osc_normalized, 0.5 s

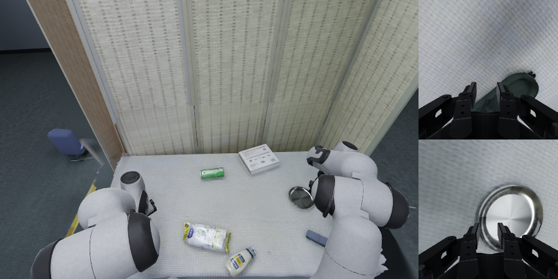R 567 -477 64, -9 21 -97, -30 93 23, 28. L 398 402 118, 0 11 -99, -66 75 8, 30. Camera -69 48 1106, 70 3 -71, 1 -100 -3

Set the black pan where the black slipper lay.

[-0.003, -0.004, -0.095, 0.006, -0.009, 0.004, 0.34, 0.000, 0.000, 0.000, 0.000, 0.000, 0.000, 0.30]
